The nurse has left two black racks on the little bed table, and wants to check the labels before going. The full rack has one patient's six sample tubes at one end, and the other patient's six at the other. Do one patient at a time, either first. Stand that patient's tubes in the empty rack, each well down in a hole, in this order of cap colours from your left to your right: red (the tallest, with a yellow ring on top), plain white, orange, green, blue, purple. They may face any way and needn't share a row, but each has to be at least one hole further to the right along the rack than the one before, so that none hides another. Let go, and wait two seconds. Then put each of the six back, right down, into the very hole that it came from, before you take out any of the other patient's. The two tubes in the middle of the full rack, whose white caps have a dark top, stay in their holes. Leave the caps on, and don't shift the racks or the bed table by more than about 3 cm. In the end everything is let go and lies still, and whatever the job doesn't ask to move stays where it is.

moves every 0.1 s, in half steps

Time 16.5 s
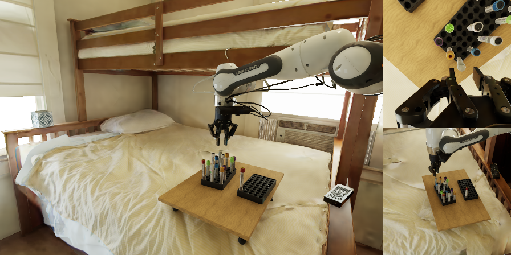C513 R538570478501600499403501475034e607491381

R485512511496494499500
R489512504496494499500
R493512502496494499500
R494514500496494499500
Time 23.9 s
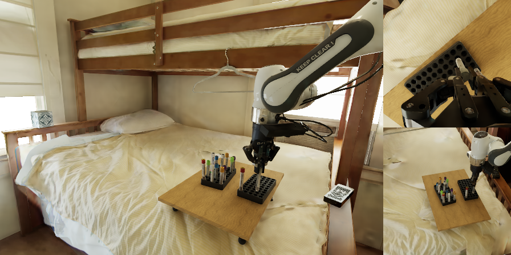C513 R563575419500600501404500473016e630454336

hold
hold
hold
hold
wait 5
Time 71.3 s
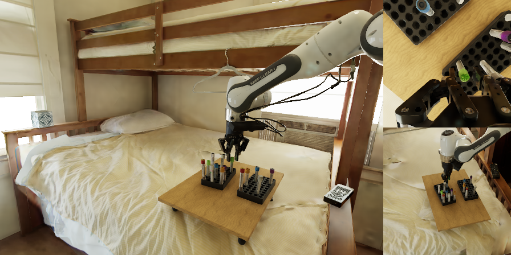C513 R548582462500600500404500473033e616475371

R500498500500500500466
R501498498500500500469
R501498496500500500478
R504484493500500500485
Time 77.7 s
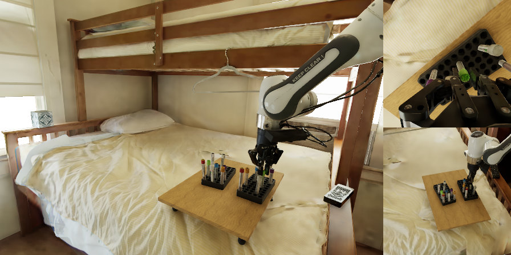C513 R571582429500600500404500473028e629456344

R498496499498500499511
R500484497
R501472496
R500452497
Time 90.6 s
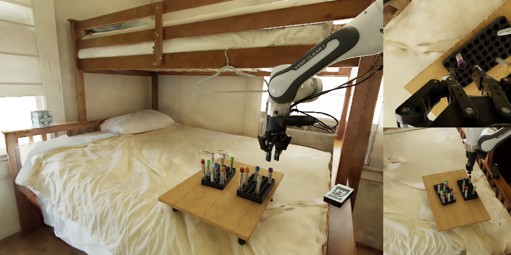C513 R583573440499600497404498473034e632456345

R502492486
R498492490
R498492493
R498490493
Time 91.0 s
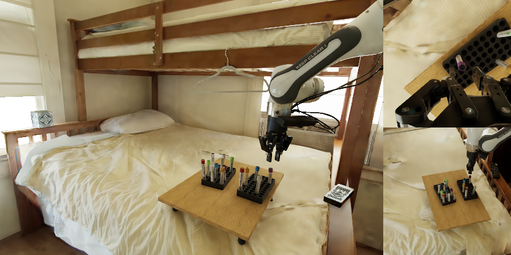C513 R583573440498600497404498473034e632456344

R500490494
R500492494
R500496494
R498500496
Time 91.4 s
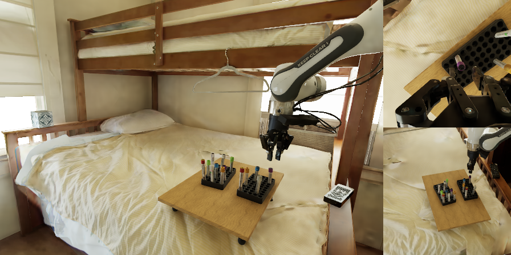C513 R583572439497600498404496473034e632455343

R497502497
hold
hold
hold
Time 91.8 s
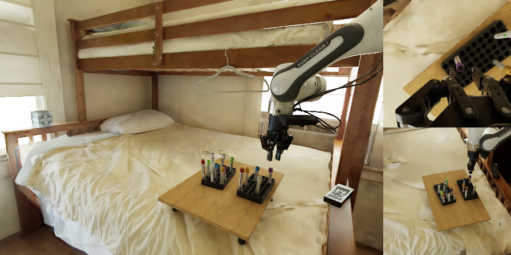C513 R583572439497600497404496472034e632455343

hold
R495504509494500495500
R490506515491500489500
R489522517491500489500
R490536521492502491500
R496558517495502490500
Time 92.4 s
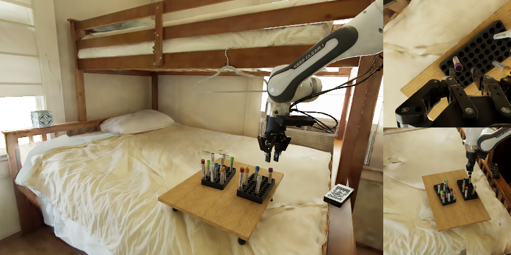C513 R582573439498600495404496472034e631456345

R500572513496502492500
R499564510498502493500
R501554508
R501534508502502494500
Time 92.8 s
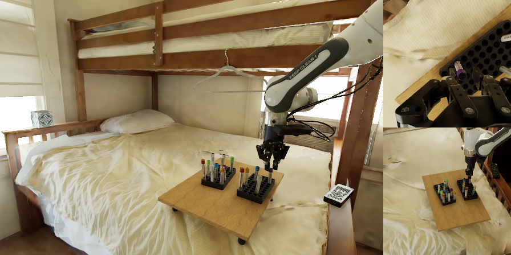C513 R582582439499600491404497472034e630459351

R501518508504502495500
R501510508504502495500
R502506507504502495500
R502506507504502495500
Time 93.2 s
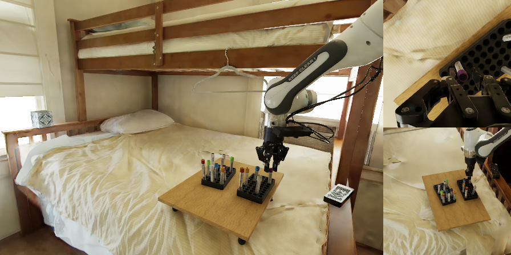C513 R582583439499600492404497472034e630459352

R502506507504502495500
R502506504
R500506503
R499504502
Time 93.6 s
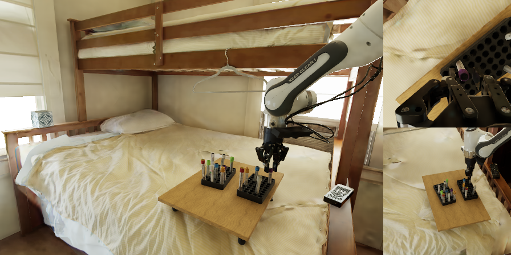C513 R582584440501600493404499473034e630459352

hold
hold
hold
R503500503
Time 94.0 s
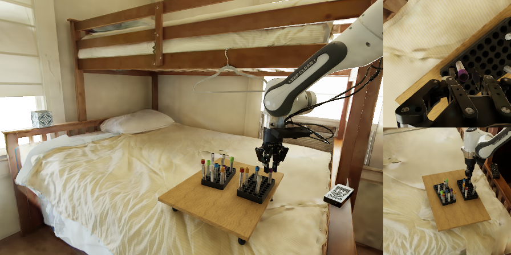C513 R582584440501600493404499473034e629459352

hold
hold
R499498502500498500466
R499498502500498500466
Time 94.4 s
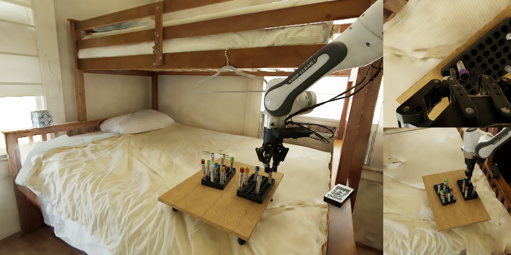C513 R582584440501600493404499473026e629459352

R500498500500498500469
R503498497500500500478
R504482495500500500485
R505468494500500500485
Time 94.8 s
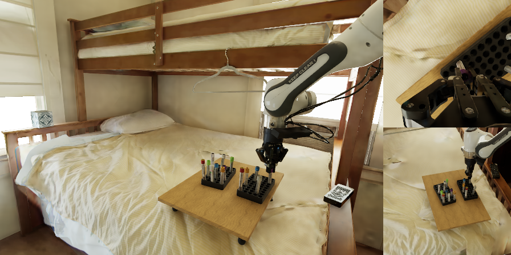C513 R582584440501600493404499473016e629459352

R504420495500500500485
R504376495
R492346506
R479334516502500501490
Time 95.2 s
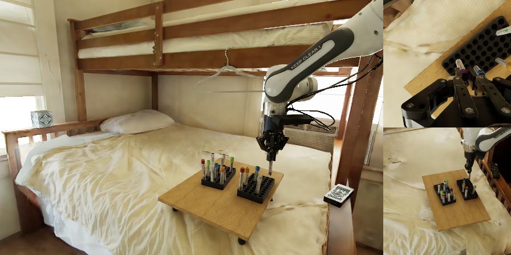C513 R581570442502600495404500473016e630457348

R446380546503500503490
R417430571503500503490
R394498594502500501490
R381548614500500500490
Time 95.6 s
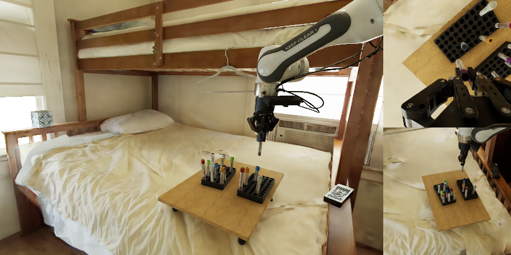C513 R571557452500600501404500472016e628459350

R382582618
R386594616
R410592597
R430584577
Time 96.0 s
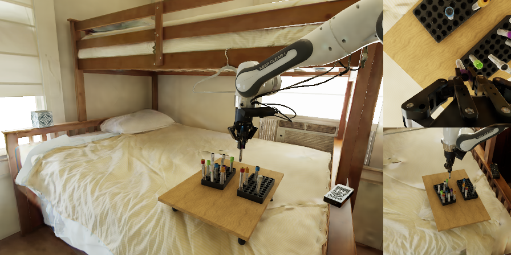C513 R558569465500600501404501471016e620469367

R456562549
R474542531
R486518517
R489502509
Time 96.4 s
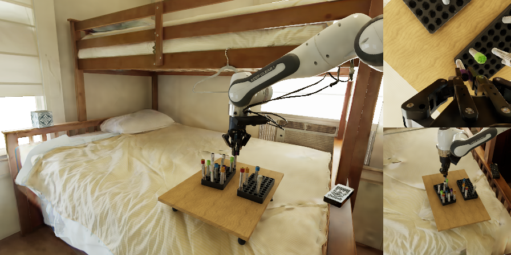C513 R553579470501600500404500472016e616477374

R492494506
R492492504
R493494502
R494496500
